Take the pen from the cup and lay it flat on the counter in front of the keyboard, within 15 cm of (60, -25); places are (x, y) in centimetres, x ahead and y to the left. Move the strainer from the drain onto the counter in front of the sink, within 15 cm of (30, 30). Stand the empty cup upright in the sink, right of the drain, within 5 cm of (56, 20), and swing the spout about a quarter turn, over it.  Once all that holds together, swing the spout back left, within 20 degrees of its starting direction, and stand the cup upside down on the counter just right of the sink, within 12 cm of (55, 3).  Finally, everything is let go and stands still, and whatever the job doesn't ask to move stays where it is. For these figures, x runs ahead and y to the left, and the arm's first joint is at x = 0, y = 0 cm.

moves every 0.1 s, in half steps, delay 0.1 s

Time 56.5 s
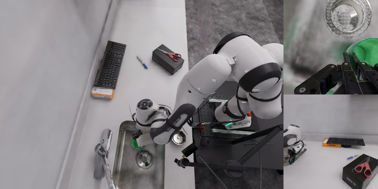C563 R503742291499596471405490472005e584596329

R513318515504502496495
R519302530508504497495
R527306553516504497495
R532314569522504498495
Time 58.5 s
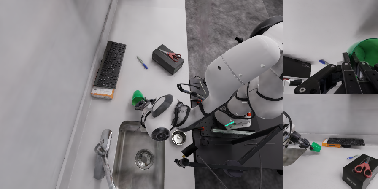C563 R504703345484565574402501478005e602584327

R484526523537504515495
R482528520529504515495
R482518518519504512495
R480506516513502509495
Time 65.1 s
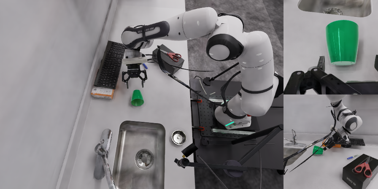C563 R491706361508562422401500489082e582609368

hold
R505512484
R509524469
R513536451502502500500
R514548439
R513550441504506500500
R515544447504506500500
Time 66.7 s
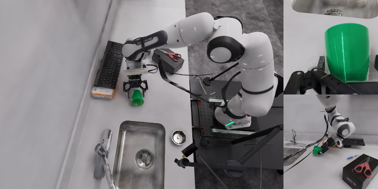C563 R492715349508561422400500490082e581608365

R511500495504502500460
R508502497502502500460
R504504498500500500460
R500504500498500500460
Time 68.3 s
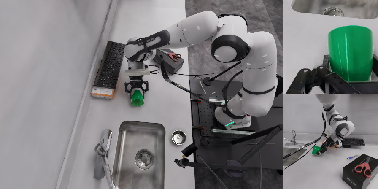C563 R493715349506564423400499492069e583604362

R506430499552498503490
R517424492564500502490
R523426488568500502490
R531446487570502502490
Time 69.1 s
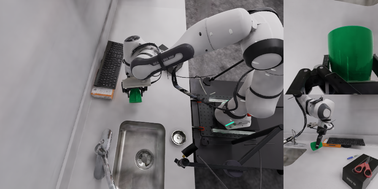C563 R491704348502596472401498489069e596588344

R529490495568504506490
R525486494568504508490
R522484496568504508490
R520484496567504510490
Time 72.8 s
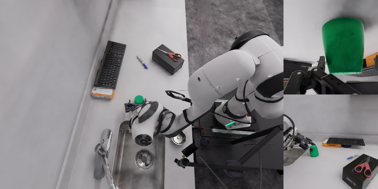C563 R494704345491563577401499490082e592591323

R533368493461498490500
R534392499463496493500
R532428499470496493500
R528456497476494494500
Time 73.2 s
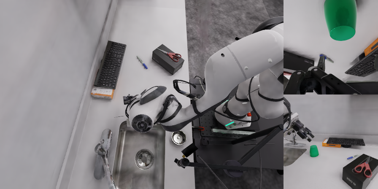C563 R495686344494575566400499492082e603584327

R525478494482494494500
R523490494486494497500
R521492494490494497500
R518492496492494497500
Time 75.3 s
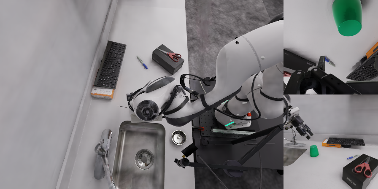C563 R499682343494581559401501489082e611581329

R494498499
R496498500
hold
hold
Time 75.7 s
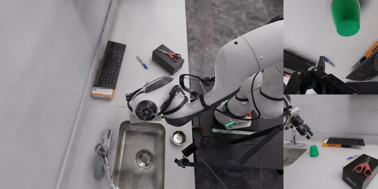C563 R498682343494581559401501489082e610581329

hold
hold
hold
hold
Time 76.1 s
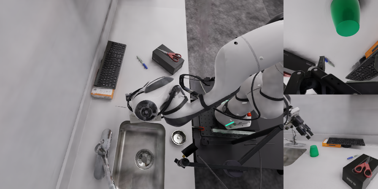C563 R498682343494581559401501489082e610581329

hold
hold
hold
hold
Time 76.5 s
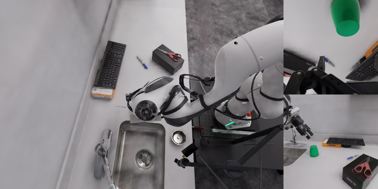C563 R498682343494581559401501489082e610581329

hold
hold
hold
hold
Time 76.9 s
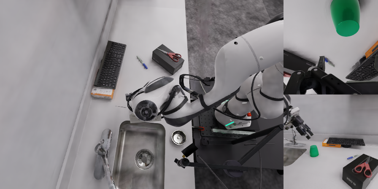C563 R498682343494581559401500489082e610581329

done
